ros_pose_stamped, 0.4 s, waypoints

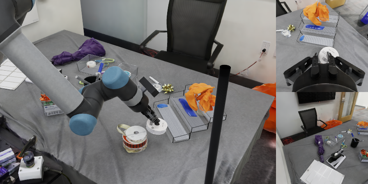R 511 -470 115, 52 -23 -82, -44 -90 -3, 30. Camera -243 -936 837, 67 48 -56, 58 -81 0
pose: {position: {x: 0.5108, y: -0.4703, z: 0.1148}, orientation: {x: 0.929, y: -0.221, z: 0.293, w: 0.054}}
gripper: {position: 0.0298}

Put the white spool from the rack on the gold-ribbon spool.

pose: {position: {x: 0.4533, y: -0.4062, z: 0.1157}, orientation: {x: 0.915, y: -0.212, z: 0.333, w: 0.077}}
gripper: {position: 0.0002}
